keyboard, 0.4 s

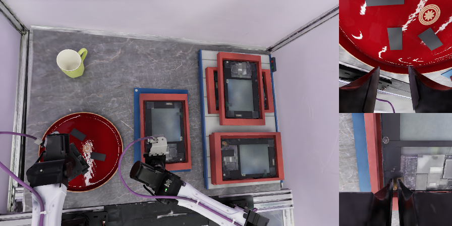R 130 854 -68, -1 85 52, 100 -2 5, 4. L -140 816 -101, -3 100 1, 82 1 57, 44. Camera 900, 23 96 13, 97 -23 0

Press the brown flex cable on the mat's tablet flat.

R> f1 L> x1
